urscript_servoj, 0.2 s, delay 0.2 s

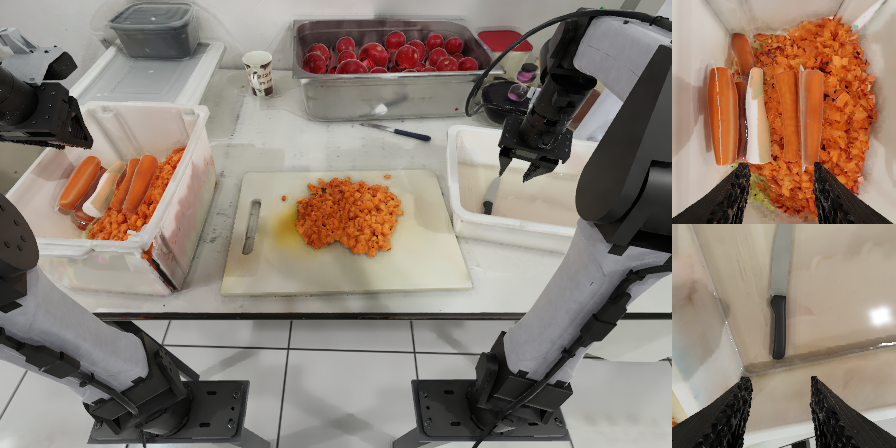R joints -15 106 93 -70 1 8, 360 -333 141, 11 -6 -99, -41 -91 1, 39. L joints 31 92 97 -75 13 31, 318 382 243, 40 -2 -92, -3 -100 1, 41. Camera -82 -2 562, 61 -1 -79, -1 -100 1
servoj([-0.2686, 1.8519, 1.6310, -1.2257, 0.0260, 0.1460]) # right
rq_move(148) # right
servoj([0.5492, 1.6133, 1.6970, -1.3086, 0.2333, 0.5330]) # left
rq_move(142) # left

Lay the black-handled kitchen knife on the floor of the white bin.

halt
